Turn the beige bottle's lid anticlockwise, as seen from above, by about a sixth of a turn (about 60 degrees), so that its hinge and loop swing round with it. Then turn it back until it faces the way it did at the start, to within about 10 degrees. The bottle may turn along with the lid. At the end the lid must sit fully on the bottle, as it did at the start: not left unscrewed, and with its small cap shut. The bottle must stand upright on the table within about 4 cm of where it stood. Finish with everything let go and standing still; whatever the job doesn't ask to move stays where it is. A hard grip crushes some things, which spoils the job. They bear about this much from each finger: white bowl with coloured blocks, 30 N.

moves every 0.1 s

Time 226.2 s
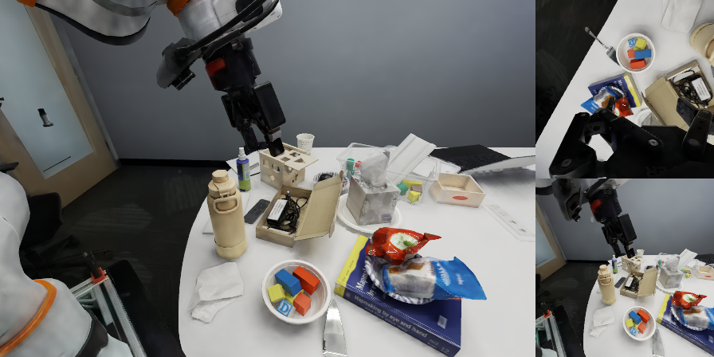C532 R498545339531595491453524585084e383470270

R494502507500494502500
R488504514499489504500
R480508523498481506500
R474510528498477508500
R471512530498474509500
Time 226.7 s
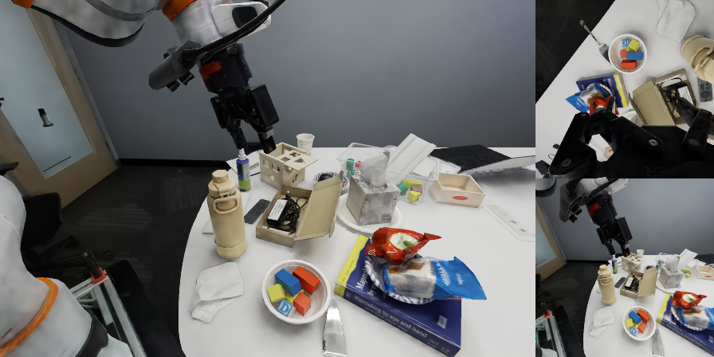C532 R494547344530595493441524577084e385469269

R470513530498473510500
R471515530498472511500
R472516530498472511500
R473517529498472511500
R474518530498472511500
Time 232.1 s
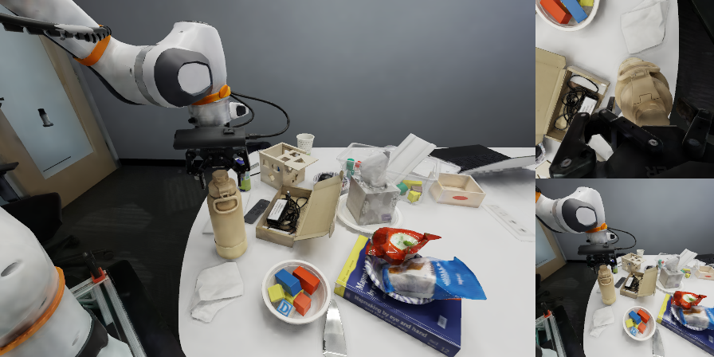C532 R468584373500600499400500495084e414460283

hold
R500498499
R500498499
R500498499
R500498499
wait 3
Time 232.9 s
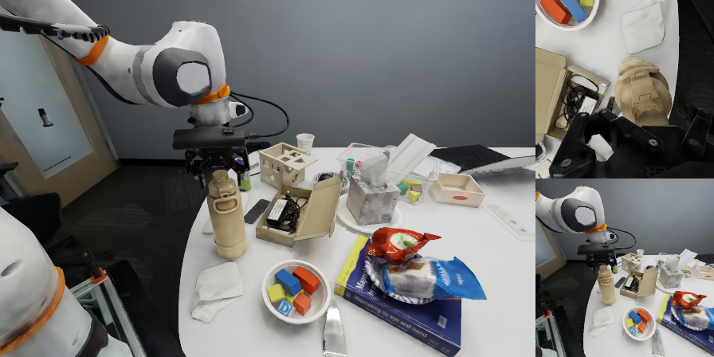C532 R468584373500600500400500495084e414460283

hold
hold
hold
R501500499500501500460
R501500499500501500460
R501500500500501500460
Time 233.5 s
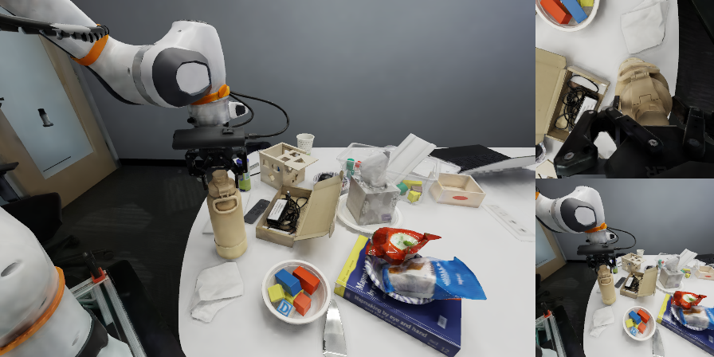C532 R468584373500600500400500495072e413460283

R500500500500501500460
R500500500500500500460
R500500500500500500460
R500500500500500500460
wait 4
R500499500500496500490
R500497500500492500490
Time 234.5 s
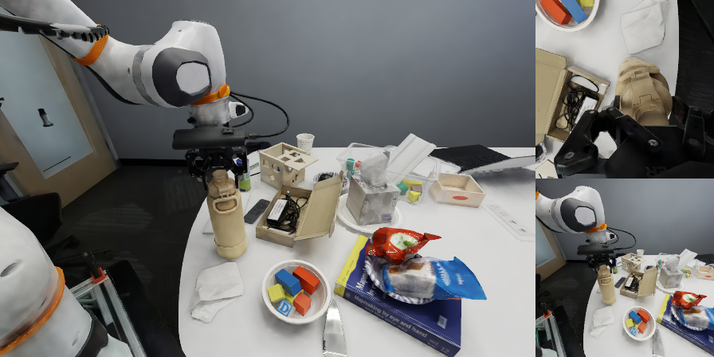C532 R468584373500600500400500495071e414460283

R500497500500479500490
R500497500500467500490
R500497500500456500490
R500497500500450500490
R500497500500447500490
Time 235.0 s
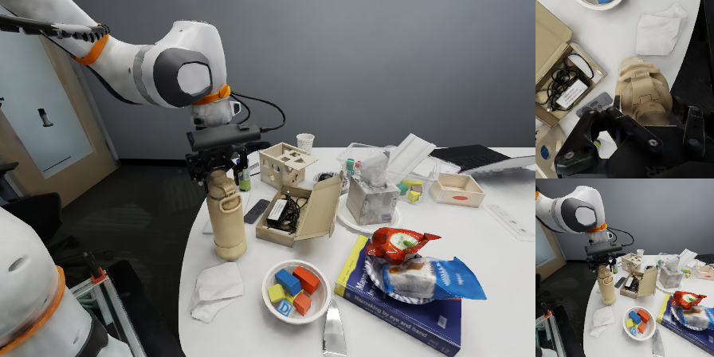C532 R468584372499600500411499454071e415460282

R500497501500446500490
R500497501500450499490
R499497501500455499490
R499498502500466499490
R499499502500474499490
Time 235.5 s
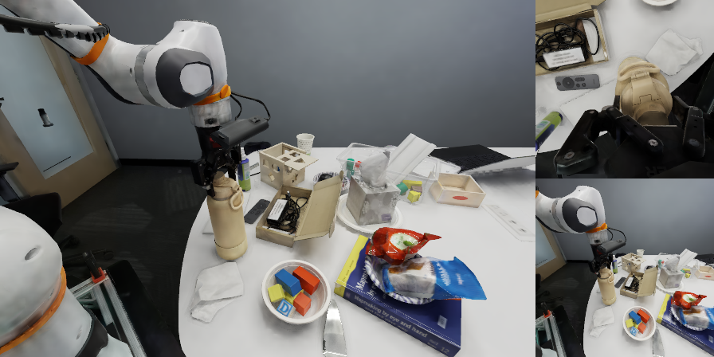C532 R468584372499600500446500416071e417461280

R499499501500483499490
R500499501500489499490
R500498501500499499490
R500497501500507499490
R500497501499521499490
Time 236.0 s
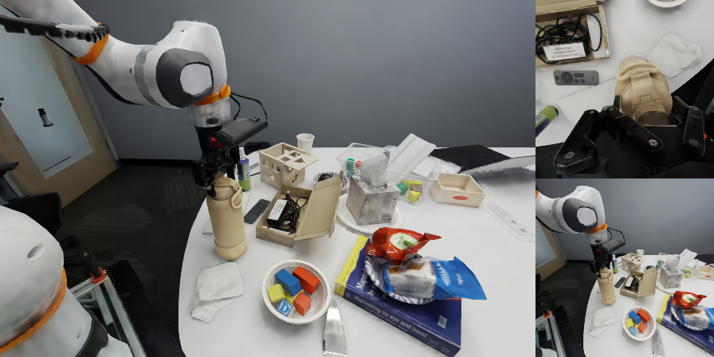C532 R468584372499600500447500415071e417461280

R500497501499533499490
R500497501499542499490
R501497501499547499490
R500497502500548500490
R500497502500548500490
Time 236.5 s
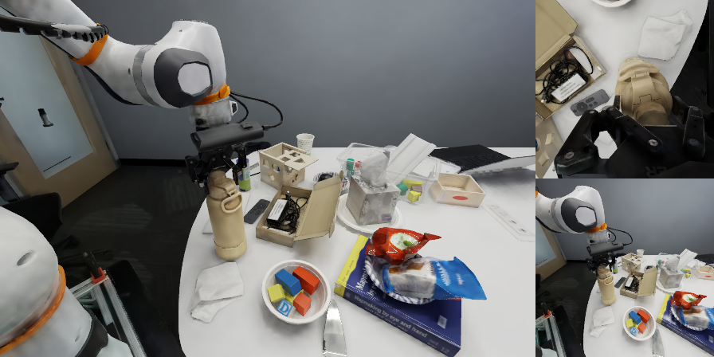C532 R468584372500600500414500450071e415461281

R500497503500541500490
R500497503500535500490
R500499503500525500490
R500500503500518500490
R499500504500511500490
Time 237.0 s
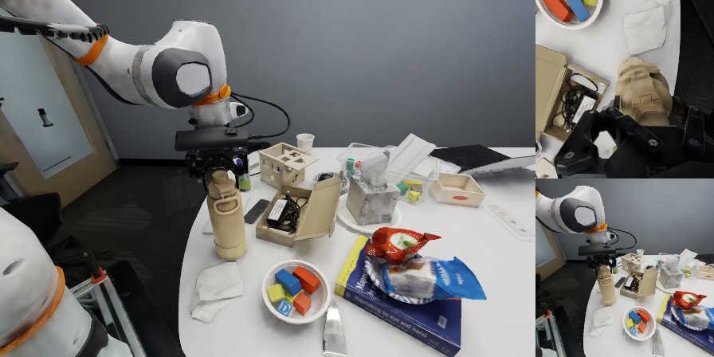C532 R468584372500600500400500490071e414461282

R499500504500506500490
R498500504
R498500504
R498500504
R498500504
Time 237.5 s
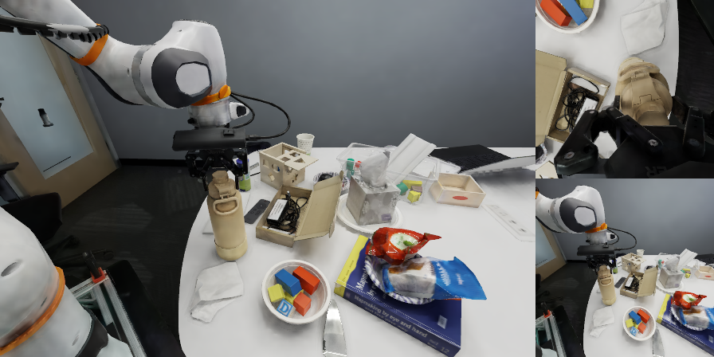C532 R468584372500600500400500496071e413461282

R499500504
R500500503
R501500503
R501500502
R501500502
R502500502
R502500502
R501500502
